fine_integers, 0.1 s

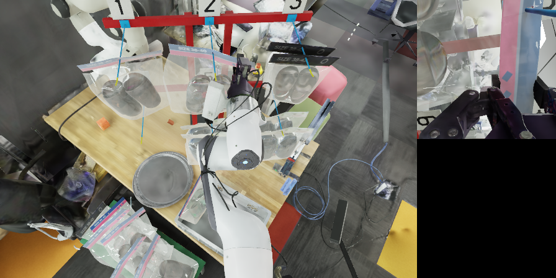R 770 -88 850, 98 -21 -4, 0 -16 99, 42. Camera 190 140 1439, 49 -12 -86, -22 -98 1
77028,-8833,85005,14348,9818,11478,4190

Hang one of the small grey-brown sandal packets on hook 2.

77054,-8832,84990,14361,9830,11473,664
